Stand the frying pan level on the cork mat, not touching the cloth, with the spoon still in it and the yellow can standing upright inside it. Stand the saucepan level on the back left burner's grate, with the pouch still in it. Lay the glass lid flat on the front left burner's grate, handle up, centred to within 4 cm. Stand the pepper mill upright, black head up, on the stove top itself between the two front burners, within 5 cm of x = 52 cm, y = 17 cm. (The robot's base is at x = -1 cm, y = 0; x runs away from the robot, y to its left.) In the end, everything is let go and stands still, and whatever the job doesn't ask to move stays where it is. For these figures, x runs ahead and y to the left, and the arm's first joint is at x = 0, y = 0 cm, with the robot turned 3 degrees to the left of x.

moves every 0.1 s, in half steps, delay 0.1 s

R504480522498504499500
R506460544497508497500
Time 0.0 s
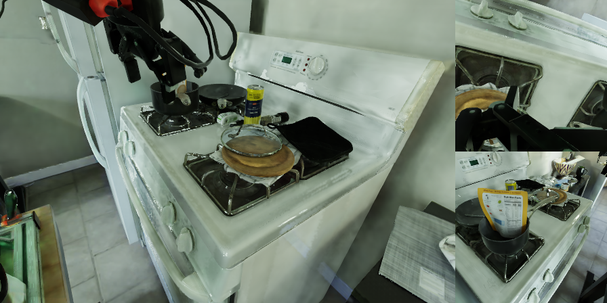C532 R470535345497596528420481557088e373464260

R513422584493514491500
R516394616491518490500
R520376638489520491500
R520370646486522494500
R522370645484522496500
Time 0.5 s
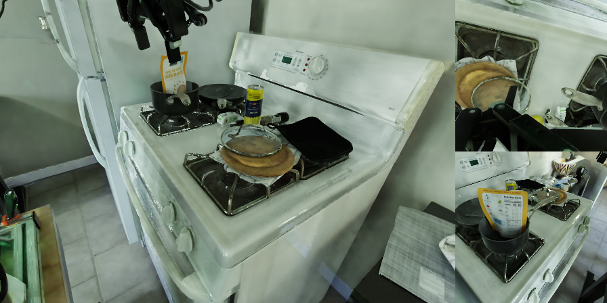C532 R472518362508597524426490566088e377460268

R528372644482522497500
R533382632482522497500
R534392619482522495500
R531426581487516497500
R525456545489510499500
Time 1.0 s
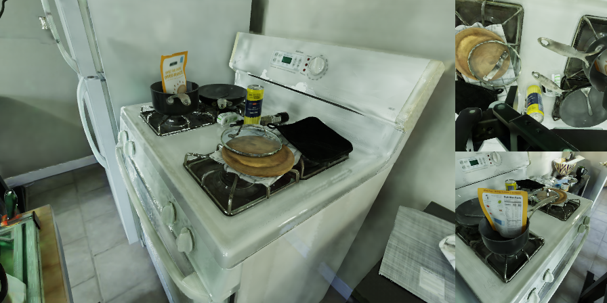C532 R474498386515598516434498575088e388455283

R519478515492506500500
R513486501494504500500
R507488496
R505488495
R503492497
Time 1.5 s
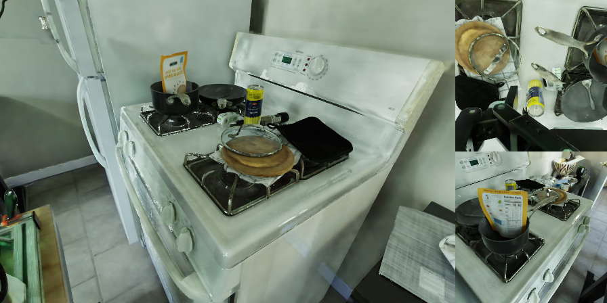C532 R476495388514598513435499576088e393454288

R502496499
hold
hold
hold
hold
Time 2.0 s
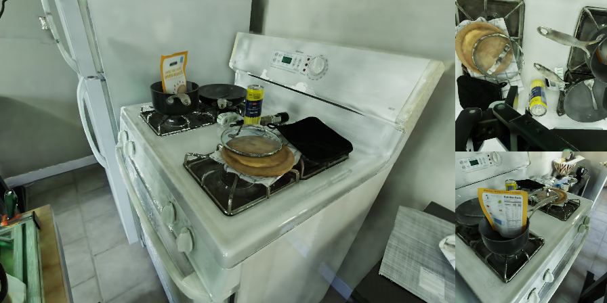C532 R476495388515598512436500577088e393454289

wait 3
R517522495500508500500
R533544493502514499500
R563584488502526499495
R586618488502536499495
R601642484502542499483
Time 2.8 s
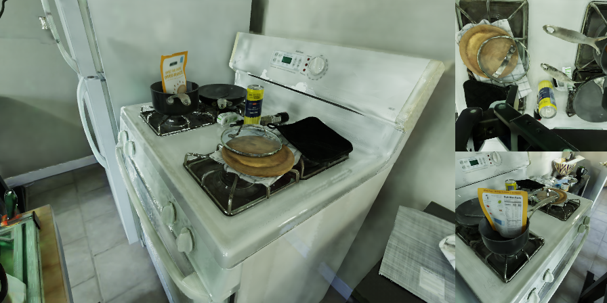C532 R483503386516598510445500583083e395454291

R606652485503544497487
R607652482503546497478
R603648483503546497488
R603644482503546497489
R603642483503546497500
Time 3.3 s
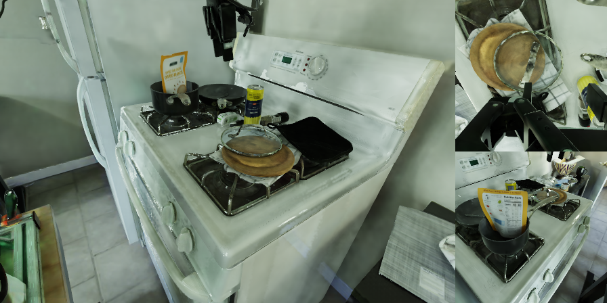C532 R504530383519598504471501596058e405454298

R596632486503544497500
R588622488503540497500
R559580494503526497500
R531542500503514497500
R513510503503506497500
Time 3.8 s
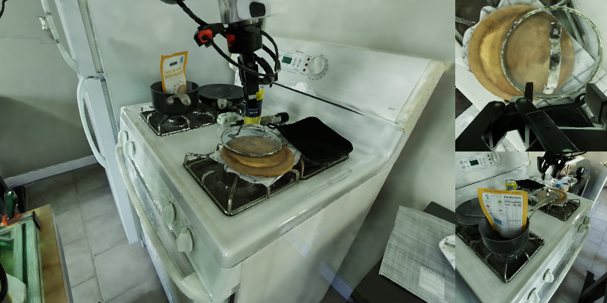C532 R518552380519598500493501600059e416457305

R505492505503502495500
R503490503
R501494502
hold
R496498499
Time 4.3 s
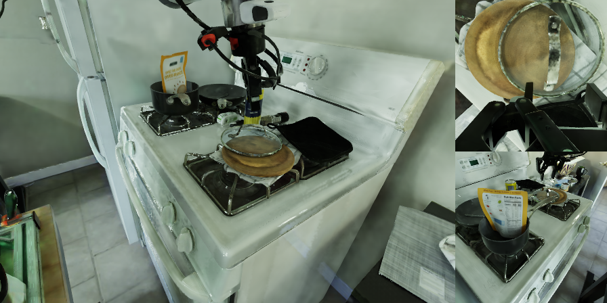C532 R520551381520598501494501600059e417457305

R495500497
R495500495
R495502495
R495502495
R497502497
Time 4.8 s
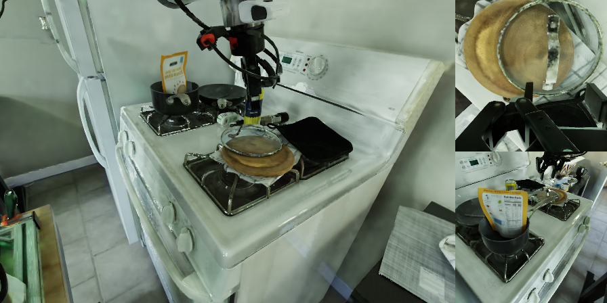C532 R519551381521598501494500600059e417457305

hold
hold
hold
hold
R502520501
R504542501500502500500
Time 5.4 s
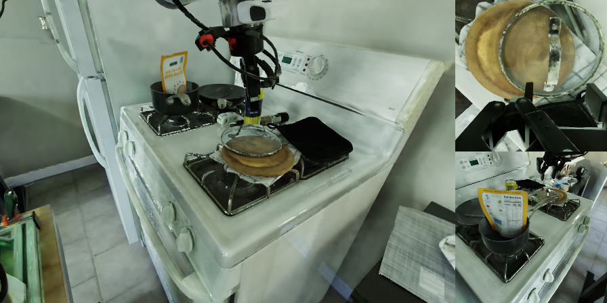C532 R519551380521598501494500600059e417457305

R506568500
R511586503
R514590504501502502490
R516584506501502502490
R514558506501500502493
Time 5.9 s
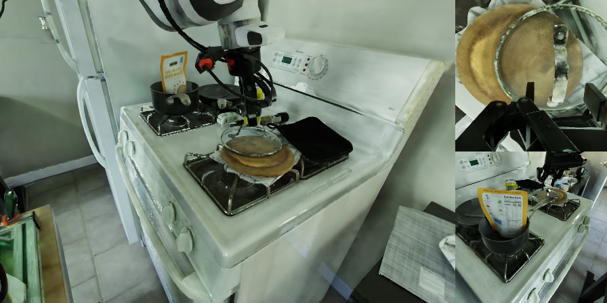C532 R519564379521598501495500600048e419458307

R512532507
R510512507500500500460
R508502506500500500460
R508500506500500500460
R506500507500500500464
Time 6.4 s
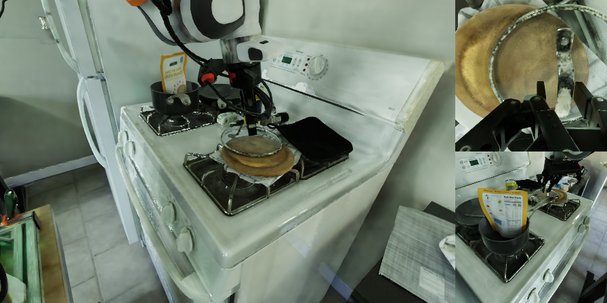C532 R520567380521598501495500600027e421459308

R506500507500500500474
R505500505498500501483
R512478505501500502484
R516454506501498502484
R549430513502492501484
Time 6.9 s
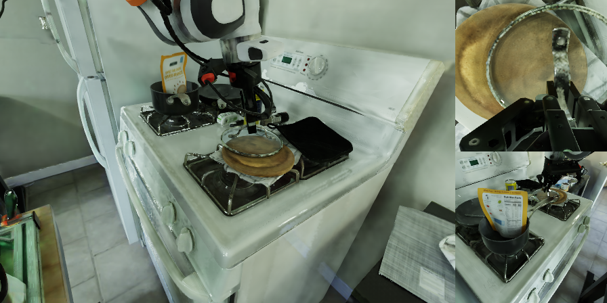C532 R520566380522598502495499600016e422459308

R580412517505484503490
R622416528510474506490
R655432535513466509490
R680470543515462510490
R693500550515460510490
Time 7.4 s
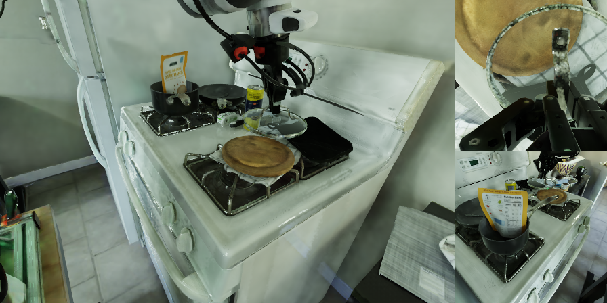C532 R540552382522597509481495598016e430464311

R679536554515462510490
R663556556515464510490
R620564549513472509490
R583562543513480509490
R545544535512488507490
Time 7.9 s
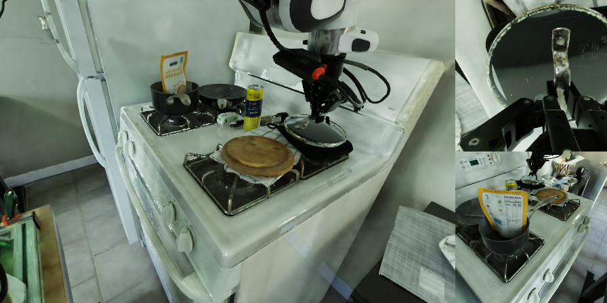C532 R566563387516597516465491593016e450478318

R523526529510492506490
R510502522510494506490
R503496518510494506490
R500496516510494506490
R500496515510494506490
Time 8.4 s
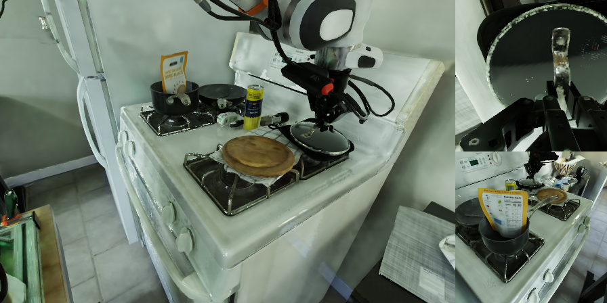C532 R569567389516597517463490592016e455484320

R500496515510496506490
R499496513510496506490
R501496510507496504490
R502496506505498503490
R501496504
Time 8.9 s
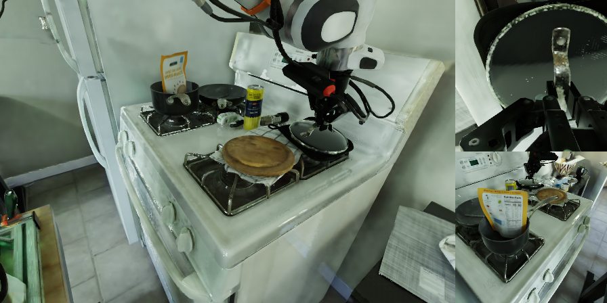C532 R569567390514597521462486591016e456485320

hold
hold
hold
hold
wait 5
R499498496498500501524
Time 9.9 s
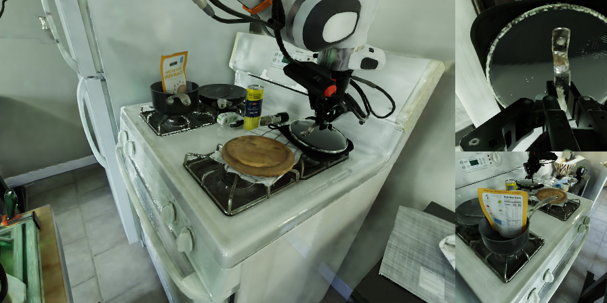C532 R569567391513597521461485591016e456485320

R499498496498500501524
R499498496498500501524
R497504497498500501515
R493482491498500501506
R494456485
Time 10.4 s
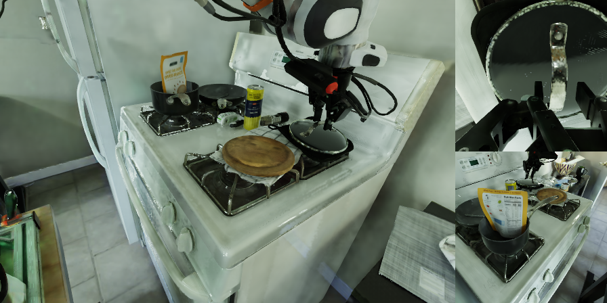C532 R569565391513597522461485591041e456485320

R486428496501498502500
R479408506
R459402547505492505500
R443408587510486506500
R430424630513482509500
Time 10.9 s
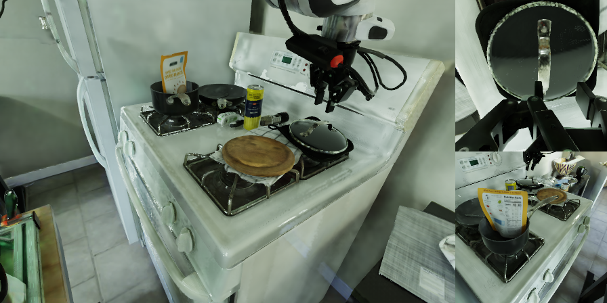C532 R565549395511596524459483589041e453483320

R427440654515480508500
R431464667515482508500
R437484674513484509500
R432512671510482507500
R427532668510482507500
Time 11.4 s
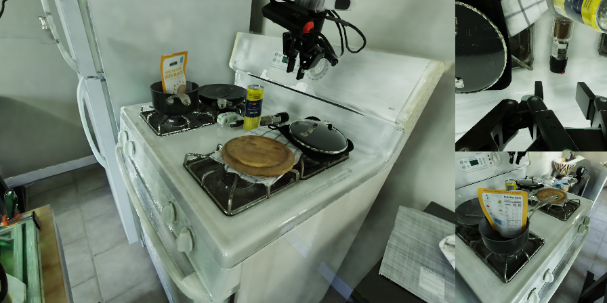C532 R548539423502595532447474581041e452487328

R416550659510476507500
R407558649510472507500
R411566619510464507500
R418570592510456507500
R439572550508450508500
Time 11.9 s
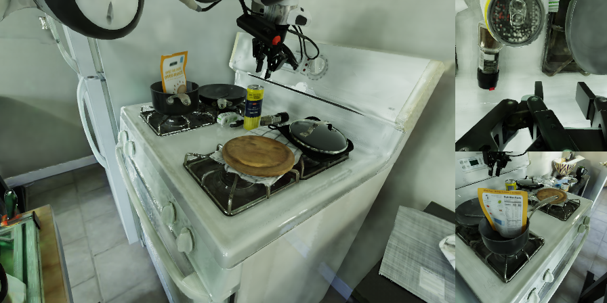C532 R528548449490593535433468567041e452497339

R455574519508446508500
R479552506508462506500
R493530504507478504500
R502512506505490503500
R500502508504496501500
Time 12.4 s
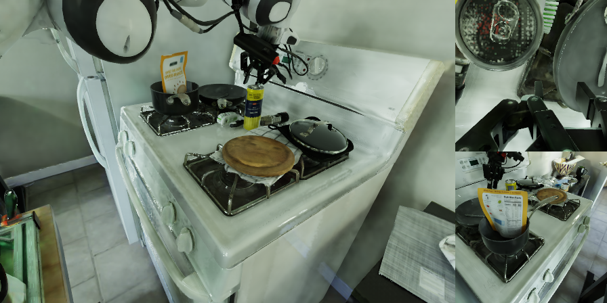C532 R523557450480592534421464550041e454502341

R501502510e503510503
R500506508
R502508508
R504506505
R505504505
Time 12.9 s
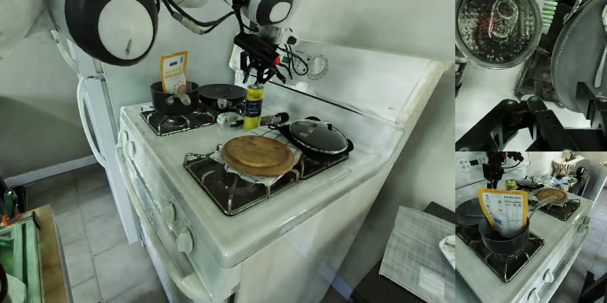C532 R522557451479592534421463549041e454503341

R505502503
R503500503
hold
hold
hold
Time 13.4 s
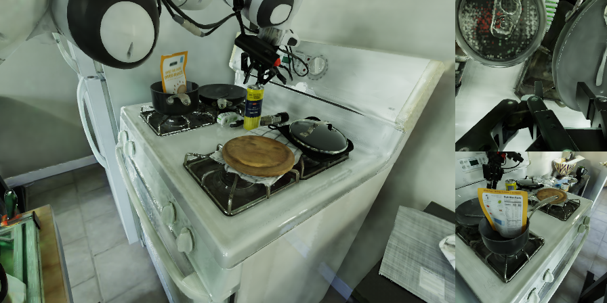C532 R523557452479591535421463549041e454504341

hold
hold
R491522505
R484542511
R473566516
R468580517
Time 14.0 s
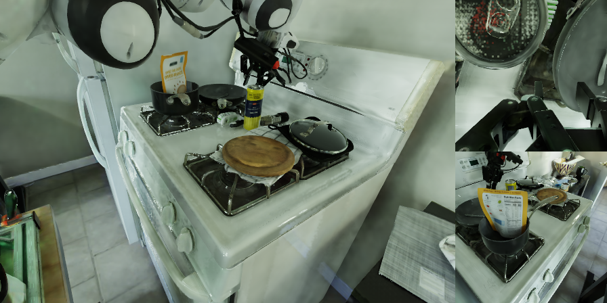C532 R522562453479591536421463549041e454504341

R465580516
R466572512
R476546505
R485522498
R492504494498498501460
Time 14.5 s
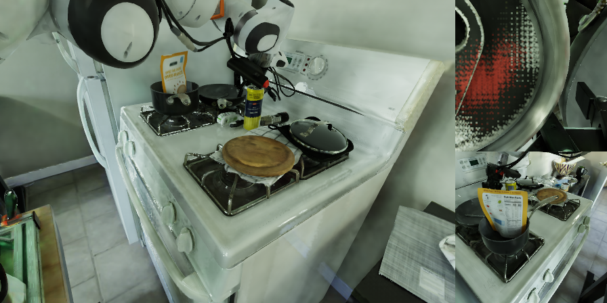C532 R517574457479591536421463549041e453504342

R496496493498498501460
R496492493498498501463
R496492493498498501473
R496492493498498501482
R498492492498498499491
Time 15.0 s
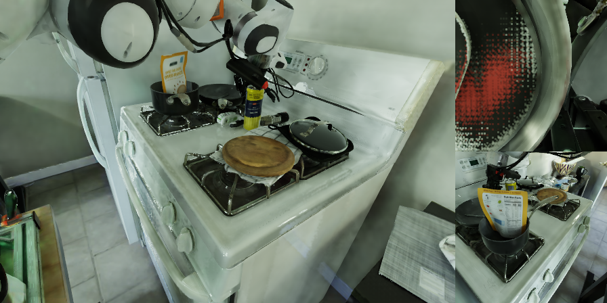C532 R517574457479591536421462548007e453504342

R498480501498506499494
R496466509498512499494
R496444524498524499494
R496426538499534498494
R500402531499536498494
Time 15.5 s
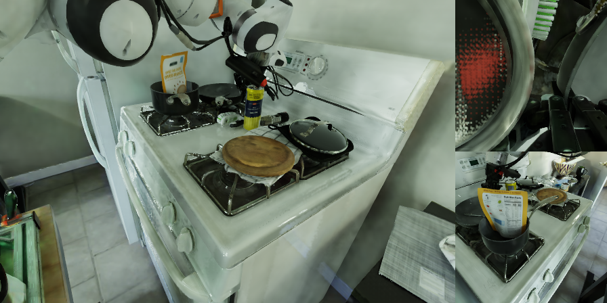C532 R517571459481591537425462553006e452502342

R506384521499534496495
R516364483499524496495
R525350449497516497495
R532356406498508499495
R534364376498504501495
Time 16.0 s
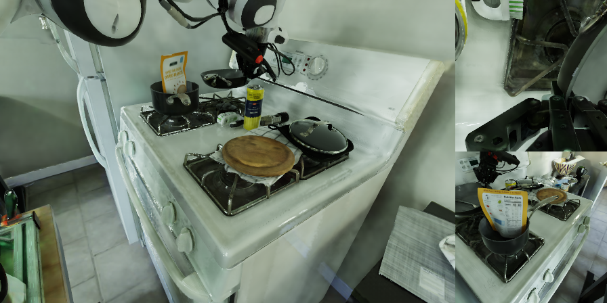C532 R521549455488591539430464562006e449493338

R531390350499498502495
R521412332499494502495
R511436325499492504495
R504450320501490504495
R497464320502490506495
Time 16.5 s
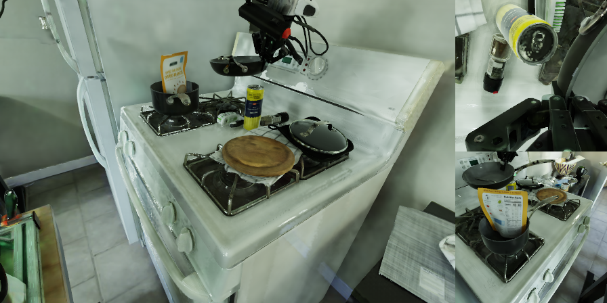C532 R531538428487592538428465560006e448481325

R497470320502490506495
R498482322502490506495
R502490323504490505495
R506506330504488505495
R510520335505488505495
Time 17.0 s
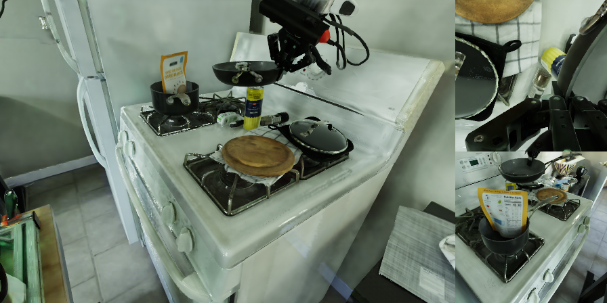C532 R536539393482591536425463555006e445471311

R513538347505490505495
R515550354505490505495
R516566371505492505495
R517576383505492505495
R514584417505496505495
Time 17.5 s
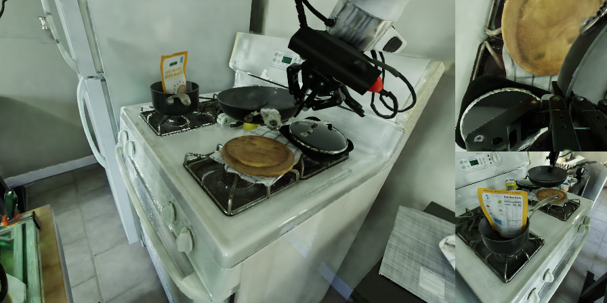C532 R542553363477590536422461549006e446470303

R515588448
R512572482
R507552502
R503528512
R502512514e499502513
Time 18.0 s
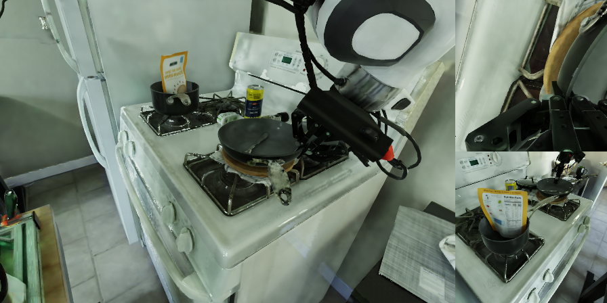C532 R543570355474590536422459547006e450473301

R502498514e495498512
R503496512
R503496512
R503494512
R503494512
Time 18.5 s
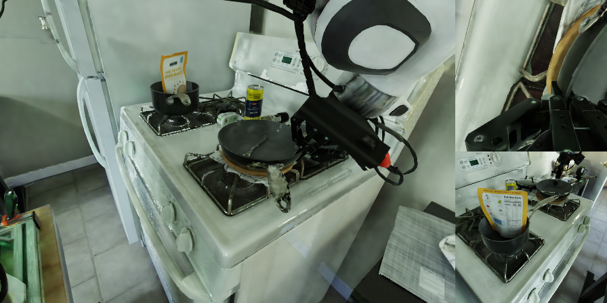C532 R543570355474589537422458547006e450473302

R503494512
R503494510
R502496508
R503496503
hold
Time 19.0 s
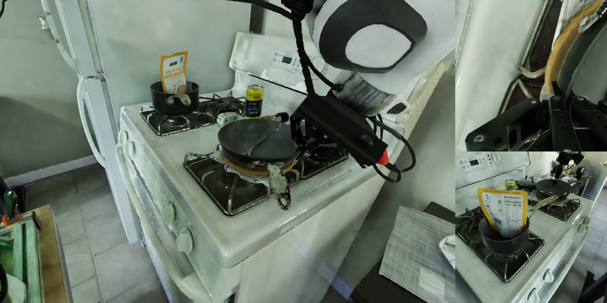C532 R543570357475589537422459547006e450473303

hold
hold
hold
hold
hold
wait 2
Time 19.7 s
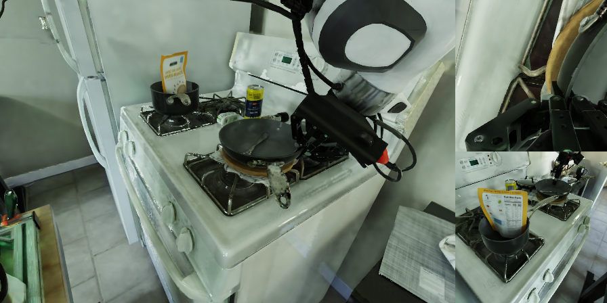C532 R544570357476589538422459547006e450473303

R498498499500498500521
R498498499500498500521
R498498499500498500519
R496502499498498501510
R502484493
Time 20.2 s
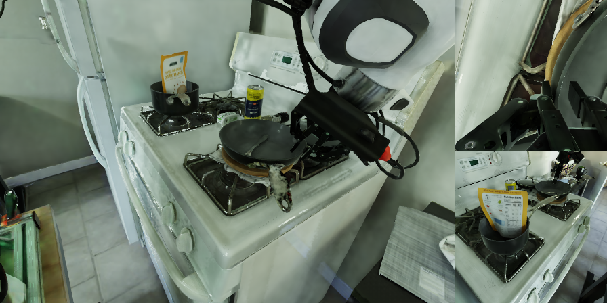C532 R544568357477590538422460548027e449472303

R509462489
R513438494
R517422501496498501500
R507414540489498497500
R495414572481498493500
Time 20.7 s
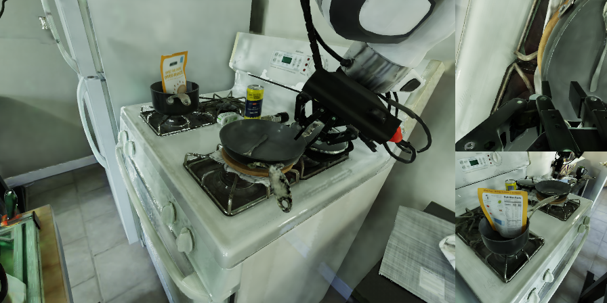C532 R546557358478590538422460548027e447471304

R476430615474498489525
R461446644469498486525
R453468657469498486540
R455486658468500484536
R461498656470502481540
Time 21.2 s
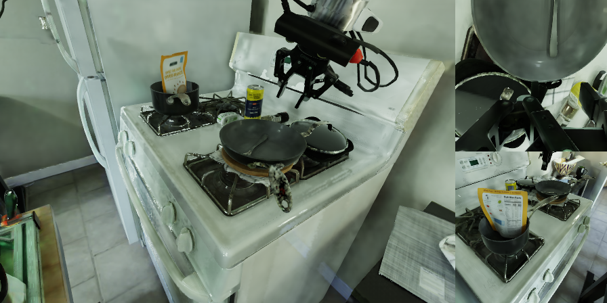C532 R536545385484596525419473553056e442470312

R469504656470502481532
R475506661472502481523
R479506664472502481514
R484506652470502483505
R491504640473502485500
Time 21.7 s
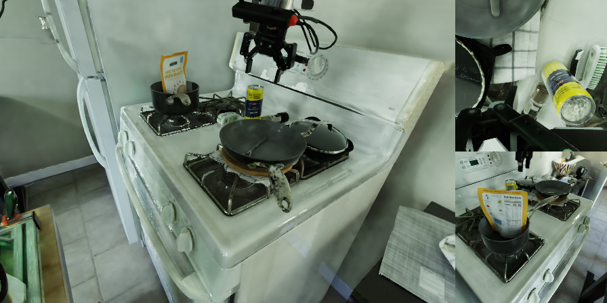C532 R524542415495600509418491556088e441475326

R511508592480502489500
R527514551488502493500
R537518514491502496500
R538516496493502498500
R531512493493502498500
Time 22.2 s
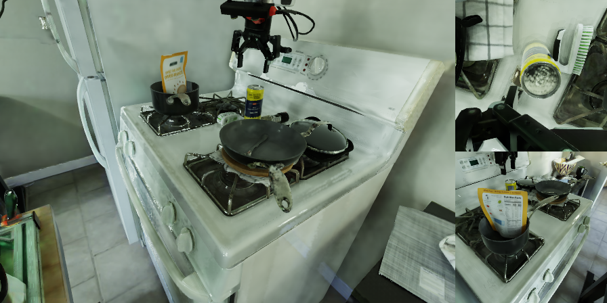C532 R522542428499600503418498557088e444486337

R523512494493500498500
R520510498
R516502504
R510494506
R504488505
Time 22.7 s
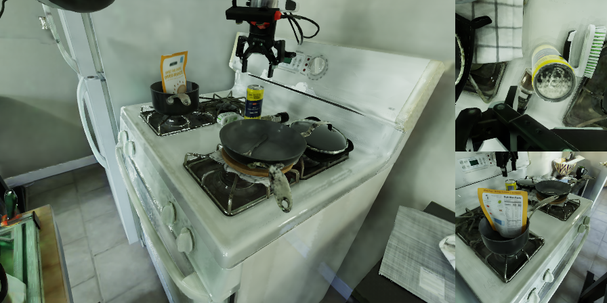C532 R525545427499600499418500558088e446490339

R499488502
R496492501
R496498499
R495502497
R497502497
